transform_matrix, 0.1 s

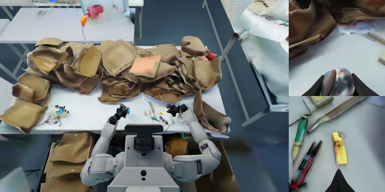R 560 -232 77, 20 60 -77, 95 -33 -1, 0. L 565 178 142, 78 -44 -45, -49 -87 0, 36. Camera -84 -6 1497, 50 1 -86, 1 -100 0
right matrix: 0.260 0.946 0.196 0.560 0.727 -0.325 0.605 -0.232 0.636 -0.014 -0.772 0.077; gripper: 0.000
left matrix: 0.394 -0.491 0.777 0.565 -0.224 -0.871 -0.437 0.178 0.892 -0.002 -0.453 0.142; gripper: 0.036

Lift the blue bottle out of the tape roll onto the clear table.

right matrix: 0.208 0.959 0.191 0.574 0.737 -0.282 0.614 -0.228 0.643 0.013 -0.766 0.090
left matrix: 0.399 -0.451 0.798 0.566 -0.202 -0.892 -0.403 0.197 0.894 -0.001 -0.448 0.122; gripper: 0.026
